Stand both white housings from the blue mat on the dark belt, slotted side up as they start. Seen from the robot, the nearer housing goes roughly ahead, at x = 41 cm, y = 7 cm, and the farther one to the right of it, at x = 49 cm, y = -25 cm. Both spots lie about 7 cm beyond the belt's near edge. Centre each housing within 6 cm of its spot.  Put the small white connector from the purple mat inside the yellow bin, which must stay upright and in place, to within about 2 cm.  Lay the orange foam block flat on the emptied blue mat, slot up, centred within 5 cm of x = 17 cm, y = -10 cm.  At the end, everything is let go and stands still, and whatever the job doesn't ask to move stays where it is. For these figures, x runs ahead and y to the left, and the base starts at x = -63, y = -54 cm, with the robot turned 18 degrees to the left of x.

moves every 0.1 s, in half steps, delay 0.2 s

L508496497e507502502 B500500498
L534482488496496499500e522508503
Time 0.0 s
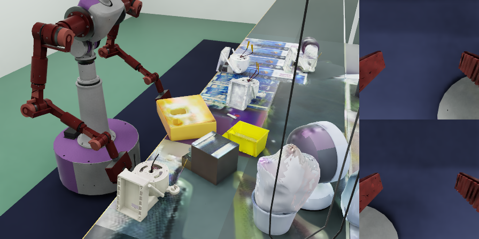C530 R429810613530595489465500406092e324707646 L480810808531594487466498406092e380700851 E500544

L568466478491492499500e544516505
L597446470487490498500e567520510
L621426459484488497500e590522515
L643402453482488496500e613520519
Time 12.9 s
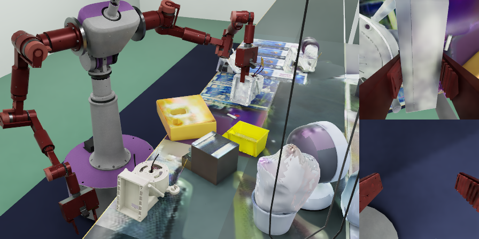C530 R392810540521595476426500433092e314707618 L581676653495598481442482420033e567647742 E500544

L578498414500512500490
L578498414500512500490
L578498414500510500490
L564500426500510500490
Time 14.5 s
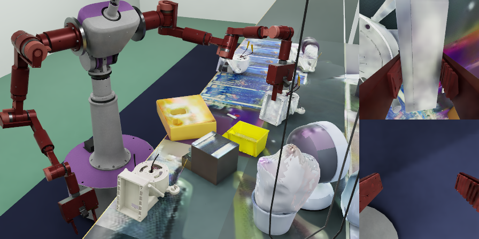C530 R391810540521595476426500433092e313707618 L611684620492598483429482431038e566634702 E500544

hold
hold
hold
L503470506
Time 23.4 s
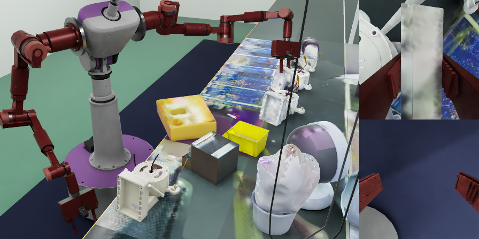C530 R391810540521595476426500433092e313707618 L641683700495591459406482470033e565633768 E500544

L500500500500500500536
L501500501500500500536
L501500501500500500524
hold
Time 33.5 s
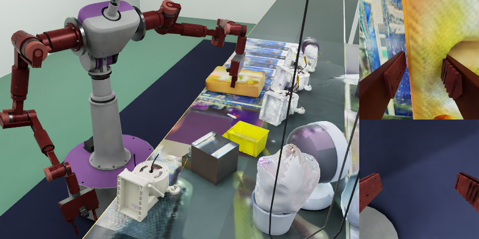C530 R392810540521595476426500433092e314707618 L572698689491600503534500594037e561640774 E500544

hold
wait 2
L500502500500500500516
L500502500500500500516
L500500500500500500510
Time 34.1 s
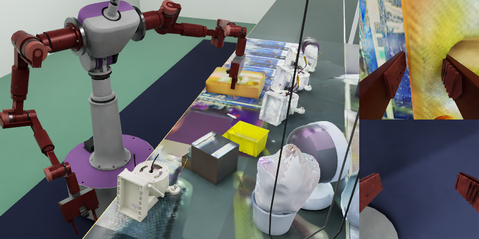C530 R392810540521595476426500433092e314707618 L572700689492600503534500594039e561640774 E500544

hold
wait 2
L501472499
L506442497
L503422465499506499500
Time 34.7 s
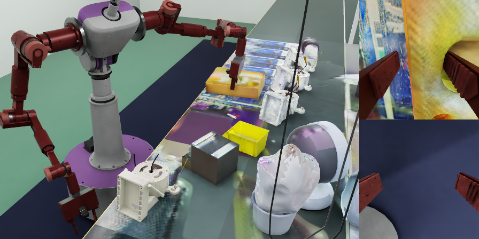C530 R392810540521595476426500433092e314707618 L572699690491600503534500594053e561640773 E500544

L496412434500512497500
L484444397498524496500
L476484376496532496500
L471502372496532496500
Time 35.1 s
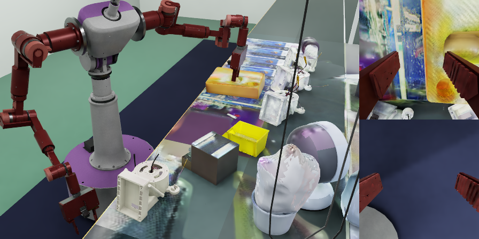C530 R393810540521595476426500433092e314707617 L572684681493600503540500592053e565639762 E500544

L471506372496530493500
L471514372496532493500
L470522374497532494500
L475540398498524496500
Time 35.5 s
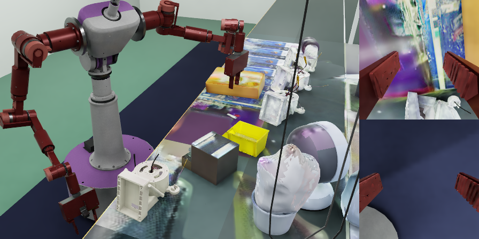C530 R392810540521595476426500433092e314707618 L566684654497600502560500580053e569640738 E500544

L480552424499516499500
L487564447500508500500
L490572461
L493570475
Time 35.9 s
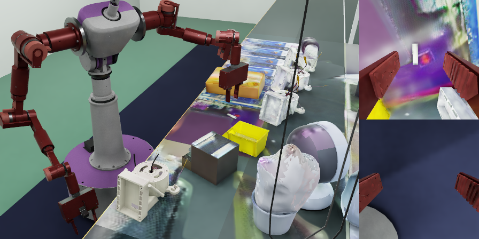C530 R392810540521595476426500433092e313707618 L562693633500600501572500569053e568642720 E500544

L495564482
L497538492
L499508499
hold
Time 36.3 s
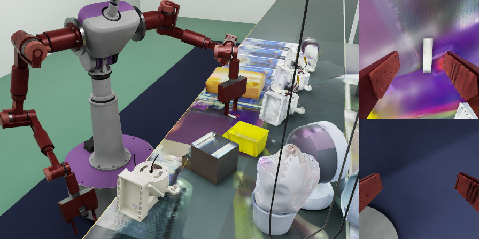C530 R391810540521595476426500433092e313707618 L560707627500600501573499569053e566647716 E500544

hold
L504506501499498499500
L509512502
L507510501
L509508502
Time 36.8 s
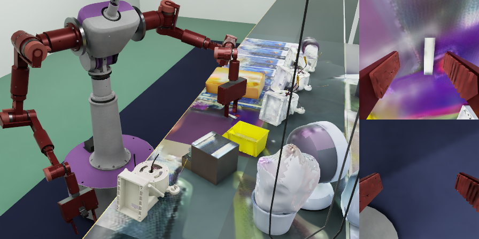C530 R391810540521595476426500433092e313707618 L561708627500600500572499569053e566647716 E500544

L510512504
L507510504
L503508503500498500500
L503508500
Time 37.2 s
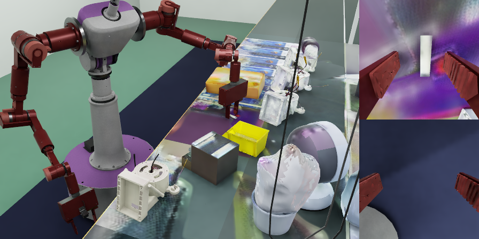C530 R391810540521595476426500433092e313707618 L562710627501600500572499569053e566648717 E500544

L503510500
L500510500
L499506501
hold
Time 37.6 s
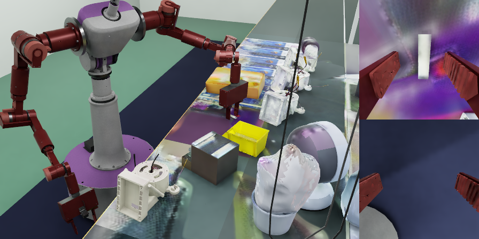C530 R391810540521595476426500433092e313707618 L563712627501600500572500570053e565649717 E500544

L500500500
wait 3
L500502500500500500460
L500502500500500500460
L500500500500500500469
